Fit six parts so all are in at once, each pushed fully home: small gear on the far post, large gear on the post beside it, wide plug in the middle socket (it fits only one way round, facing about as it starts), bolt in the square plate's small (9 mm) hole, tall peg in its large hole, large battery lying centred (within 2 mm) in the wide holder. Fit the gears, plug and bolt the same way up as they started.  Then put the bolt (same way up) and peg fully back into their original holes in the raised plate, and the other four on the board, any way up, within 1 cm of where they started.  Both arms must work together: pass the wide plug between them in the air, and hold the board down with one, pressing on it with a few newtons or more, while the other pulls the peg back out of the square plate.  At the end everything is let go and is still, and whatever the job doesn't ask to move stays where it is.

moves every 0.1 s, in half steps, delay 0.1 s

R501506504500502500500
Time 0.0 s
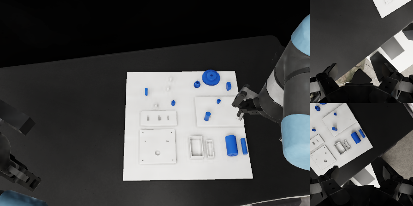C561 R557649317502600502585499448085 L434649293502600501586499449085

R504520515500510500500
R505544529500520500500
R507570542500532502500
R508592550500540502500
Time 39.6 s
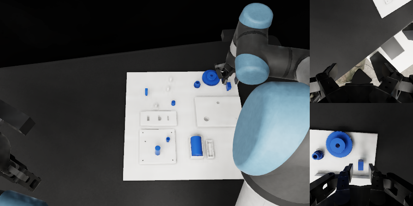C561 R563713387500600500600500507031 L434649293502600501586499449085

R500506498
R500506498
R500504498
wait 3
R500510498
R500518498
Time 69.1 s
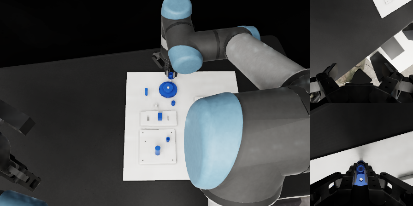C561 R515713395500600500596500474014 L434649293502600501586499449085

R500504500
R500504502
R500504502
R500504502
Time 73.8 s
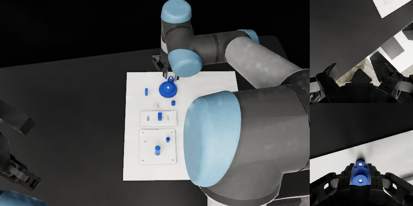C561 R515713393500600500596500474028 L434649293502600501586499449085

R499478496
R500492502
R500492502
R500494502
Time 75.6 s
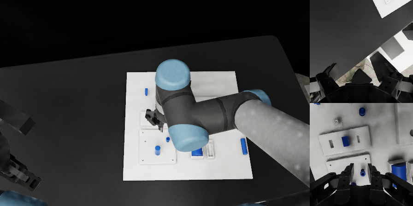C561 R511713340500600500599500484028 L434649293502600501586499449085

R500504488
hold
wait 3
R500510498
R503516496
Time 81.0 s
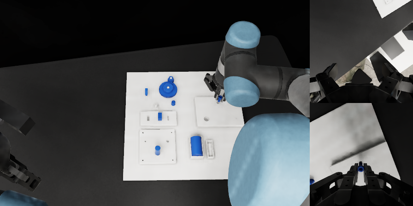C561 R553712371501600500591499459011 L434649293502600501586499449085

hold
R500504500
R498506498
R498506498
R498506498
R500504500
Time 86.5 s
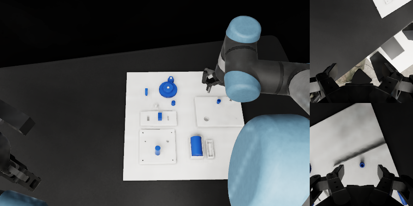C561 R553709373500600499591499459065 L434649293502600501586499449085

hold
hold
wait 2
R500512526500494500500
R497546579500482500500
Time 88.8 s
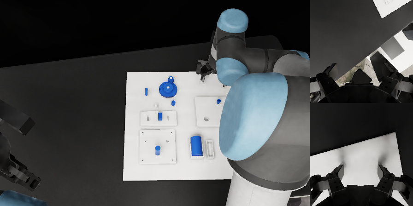C561 R552722392500600500596500474065 L434649293502600501586499449085

R500506500
R500506500
R500506498
R500504498
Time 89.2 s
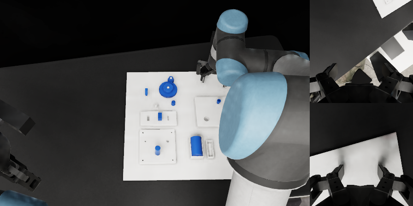C561 R552723392500600500596500474065 L434649293502600501586499449085

R500504500
R500504500
R500504500
hold
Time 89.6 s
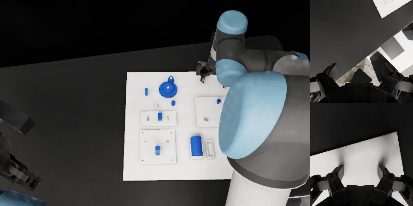C561 R552724392500600500596500474065 L434649293502600501586499449085

R500504500
hold
R500500500
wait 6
R500502500
hold
R500504500
hold
hold
hold
hold
L508506511
L532524542
L570550582
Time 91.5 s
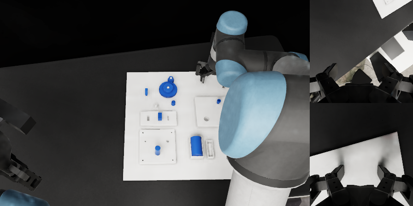C561 R552724392500600500596500474065 L436651295502600501586499449085

L609582615
L643610629498498502500
L670636623
L689654606
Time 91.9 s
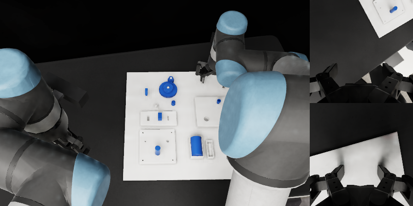C561 R552724392500600500596500474065 L460669317501600500587499450085

L694662578500498502500
L682662550
L658648524
L620620508
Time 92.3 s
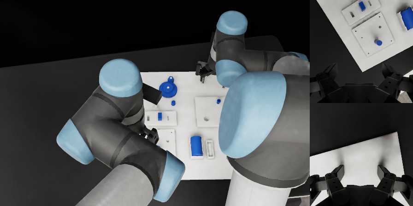C561 R552724392500600500596500474065 L494697329501600500587500451085

L575576498
L531536497
L507510497
L498504498
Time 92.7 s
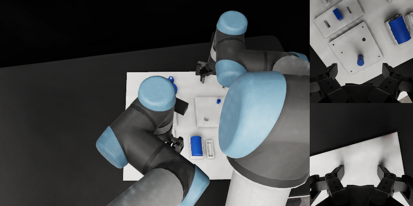C561 R552724392500600500596500474065 L503707329501600500587500451085

hold
hold
L500512498500500502460
L503522496500500502460
L503528496500500502460
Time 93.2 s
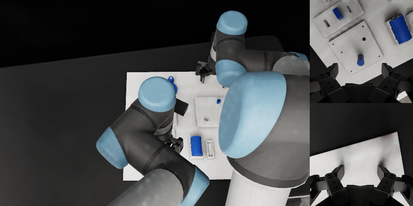C561 R552724392500600500596500474065 L503708329500600500587500451067

L500528498500500500469
L500528500500500500484
L500530500500500500494
L500530498
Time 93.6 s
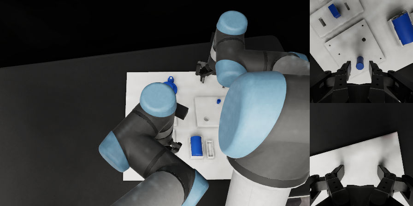C561 R552724392500600500596500474065 L503713329500600500587500451036

L498528498
L500518498
L500512500
L500510500
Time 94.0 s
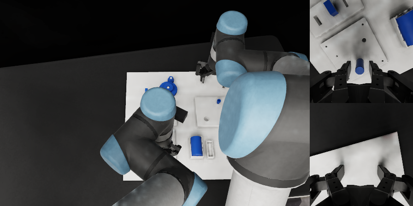C561 R552724392500600500596500474065 L503717328500600500587500451036

L500510500
L498508500
L498504500
hold
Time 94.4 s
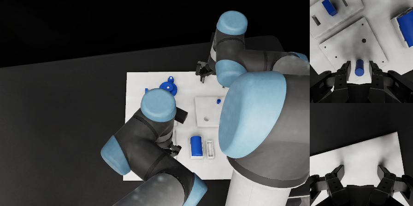C561 R552724392500600500596500474065 L503718328500600500587500451036

hold
hold
L500500500498500500464
L500498500500500500464
L500496500500500500467
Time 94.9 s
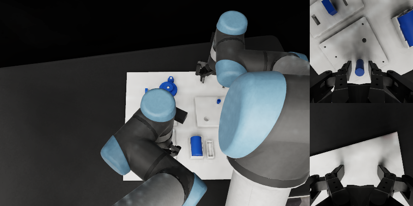C561 R552724392500600500596500474065 L503718328500600500587500451018

L500496500500500500482
L502494502500500500485
L502494502500500500485
L502492502500500500485
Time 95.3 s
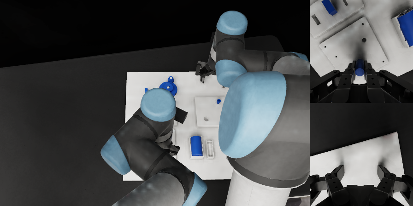C561 R552724392500600500596500474065 L503718328499600500587501451014

L502490502
L502480502
L502470502
L507458507
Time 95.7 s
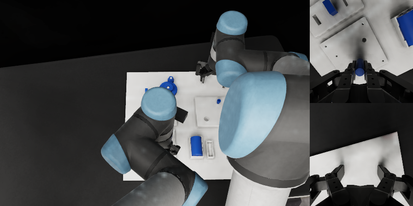C561 R552724392500600500596500474065 L503716328499600500587501451014

L514452512
L513464510
L507480505
L504492501
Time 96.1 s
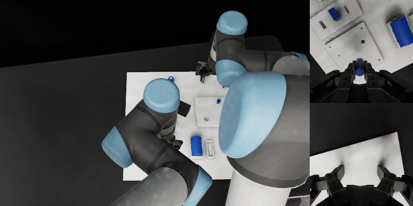C561 R552724392500600500596500474065 L504711329499600499587501451014

L504492503
L504492503
L502494500
hold
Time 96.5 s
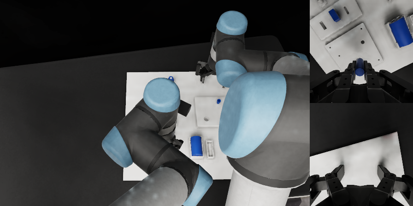C561 R552724392500600500596500474065 L505710330499600500587500451014

hold
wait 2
R500498498
R500494498
R500480498
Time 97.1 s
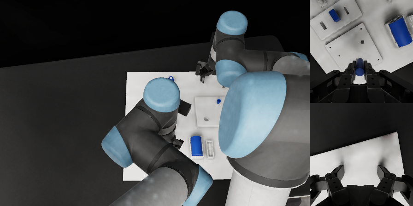C561 R552724392500600500596500474065 L505710330500600500587500451014

R500470500
R505446497500500500465
R509432493502500500465
R515422484502500500466
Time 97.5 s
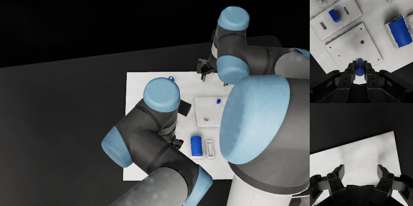C561 R552717391500600500597500474049 L505710330500600500587500451014

R519424481502500500481
R523424473
R527424470
R518450479
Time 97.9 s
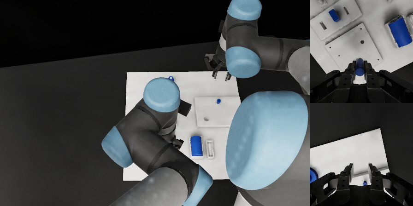C561 R556703387500600500597500474030 L505710330500600500587500451014

R510476491
R502496498
R502496498
R502496500
R502494500
R500496500
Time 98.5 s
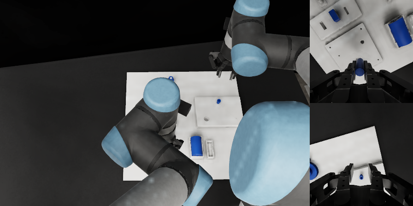C561 R557701386500600500597500474030 L505710330500600500587500451014

hold
hold
hold
R500500498498502500500
R503506492494506501500
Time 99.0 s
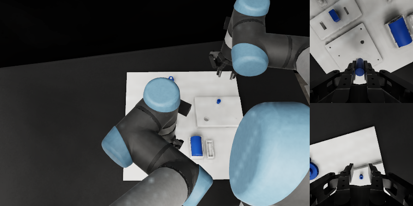C561 R557701385500600500596500474030 L505710330500600500587500451014

R507512485489512504500
R510520475482520509500
R511524467476528512500
R513526460469534513500
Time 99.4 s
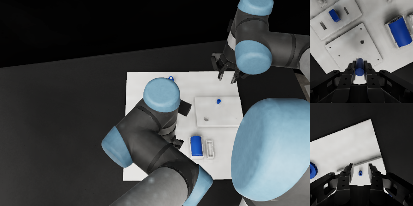C561 R558703381495599490593501463030 L505710330500600500587500451014

R512524451463540514500
R511522445459546514500
R512516439453550515500
R510510437449554514500
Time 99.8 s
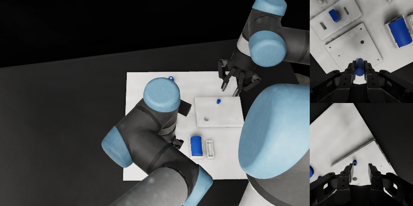C561 R560707371480593469579496439030 L505710330500600500587500451014

R509498435443558513500
R504488436439560512500
R504476440435562512500
R503466446432562509500
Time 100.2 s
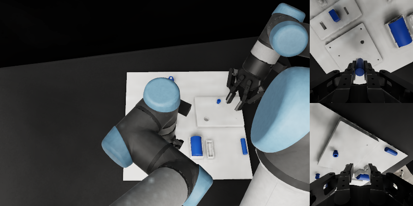C561 R561704359457574449552474419030 L505710330500600500587500451014

R502454454426562508500
R502444462424558508500
R505436472422556507500
R509430481420552507500
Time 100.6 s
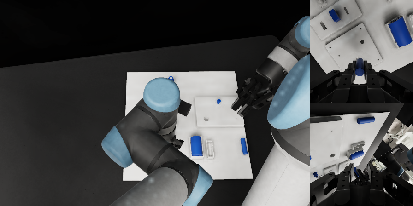C561 R562694351432544441524437426030 L505710330500600500587500451014

R513426492418550507500
R518424503420546507500
R522424512420540507500
R527426519424536508500
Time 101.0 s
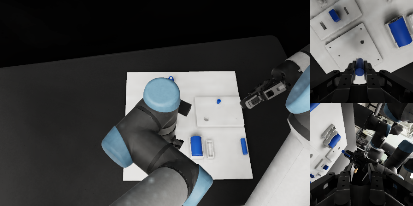C561 R564679350414511450510408462030 L505710330500600500587500451014

R531430523427530510500
R532436528434526509500
R534444528438522510500
R534452528444518509500
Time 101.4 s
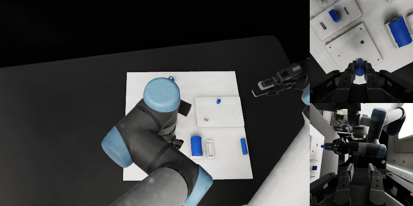C561 R570666355407487467512401504030 L505710330500600500587500451014

R532462526452516510500
R527470523462512508500
R521480518473508506500
R514490510485504504500
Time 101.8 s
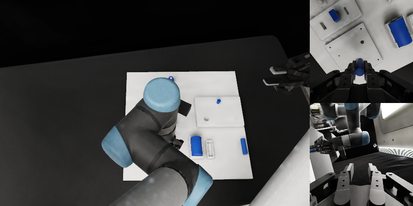C561 R575659359405476480518406528030 L505710330500600500587500451014

R507498505493502503500
R502502502
R502504502
R502504502
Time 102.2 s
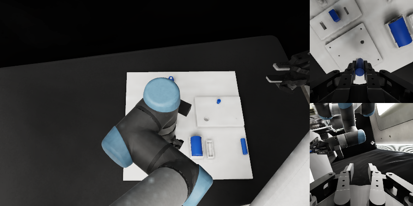C561 R575659359405474481519407530030 L505710330500600500587500451014

R502504500
hold
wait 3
L511500510500504500490
L537500532500514500490
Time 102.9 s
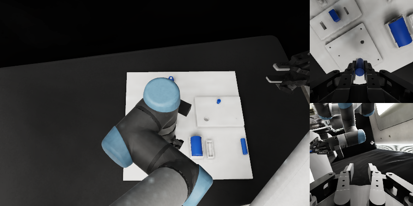C561 R576659359405474481520407530030 L505709330500600500587500451014

L575500561500530500490
L608504585500544500490
L628510594500552500490
L633516593500552500490
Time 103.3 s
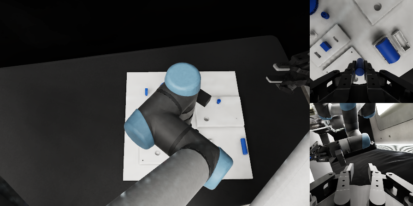C561 R576659359405474481520407530030 L522709343500600500573500431014

L623520581498548500490
L599522563498540500490
L565518539500526502490
L530512517500512502490
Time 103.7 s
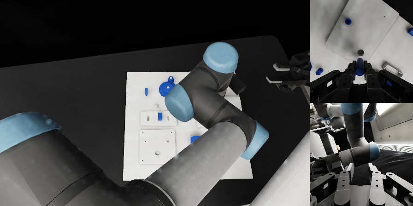C561 R576659359405474481520407530030 L542712356500600500552500415014

L507508505
L502506502
L500506502
L500506502
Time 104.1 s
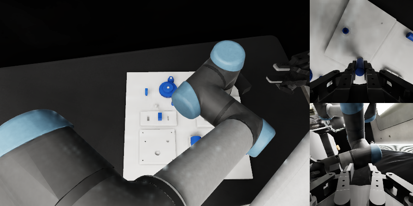C561 R576659359405474481520407530030 L543712356500600500551500414014

L500504502
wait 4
L498502500
L498504500
L498506500
L498506498
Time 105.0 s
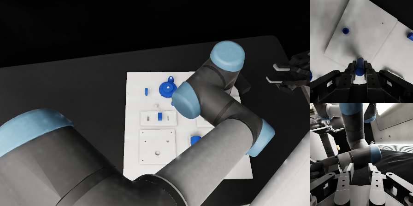C561 R576659359405474481520407530030 L543713356500600500551500414014

L498506498
L498506498
L498506498
L498506498
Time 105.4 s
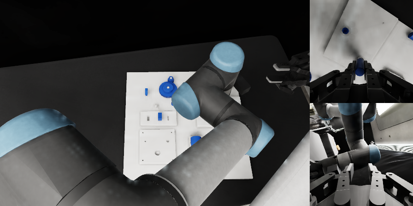C561 R576659359405474481520407530030 L542714356500600500551500414014

L498506498
L500506500
L500506498
L500506498
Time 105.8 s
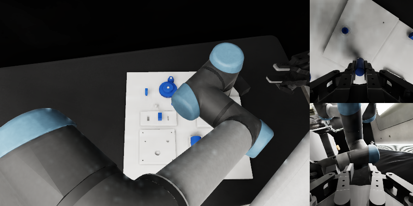C561 R576659359405474481520407530030 L542715356500600500551500414014

L498504498
L498504500
L498506498
L500506498
